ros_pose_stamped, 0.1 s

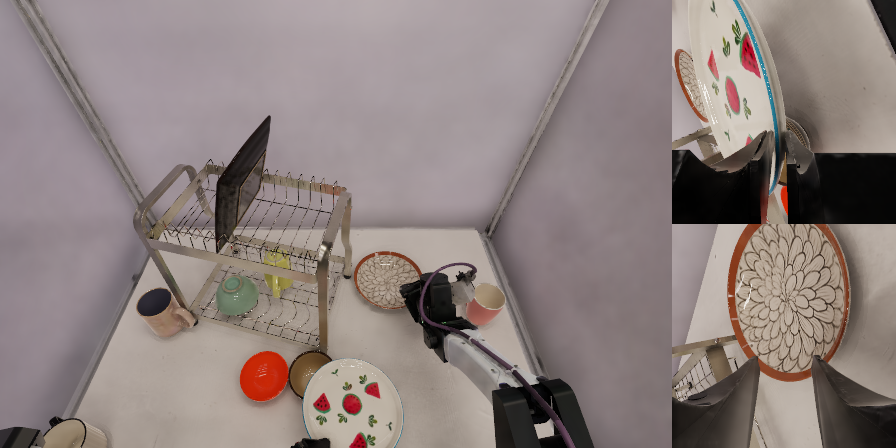R 426 -241 113, 82 -7 -57, -53 -48 -70, 37. L 71 -34 137, 32 -68 -66, -55 43 -72, 8. Camera -51 -56 877, 69 1 -72, 1 -100 0
right_pose: {position: {x: 0.4263, y: -0.2410, z: 0.1130}, orientation: {x: -0.755, y: 0.465, z: -0.414, w: 0.206}}
right_gripper: {position: 0.0366}
left_pose: {position: {x: 0.0712, y: -0.0338, z: 0.1368}, orientation: {x: -0.337, y: 0.845, z: -0.414, w: 0.027}}
left_gripper: {position: 0.0075}

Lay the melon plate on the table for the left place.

right_pose: {position: {x: 0.4274, y: -0.2631, z: 0.0804}, orientation: {x: -0.733, y: 0.526, z: -0.381, w: 0.203}}
right_gripper: {position: 0.0358}
left_pose: {position: {x: 0.0753, y: 0.0166, z: 0.1619}, orientation: {x: -0.400, y: 0.805, z: -0.426, w: 0.099}}
left_gripper: {position: 0.0000}
